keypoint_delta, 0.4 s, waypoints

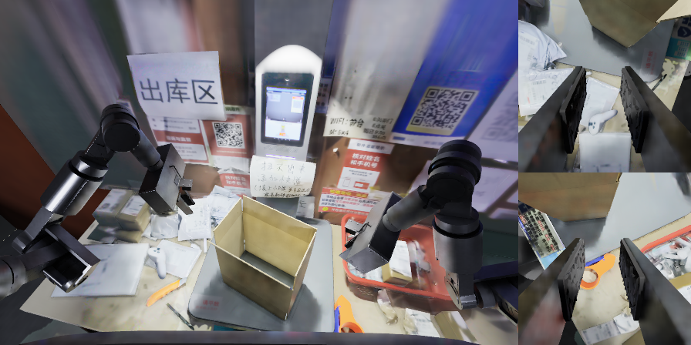R 228 571 320, -20 96 18, 59 -3 81, 25. L -204 568 461, 27 96 5, 3 5 -100, 24. Base. Camera 924, 0 68 73, 100 0 0

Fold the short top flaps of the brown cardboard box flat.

R449494498504497511474499475 L554497518505497509524497460 B500500500
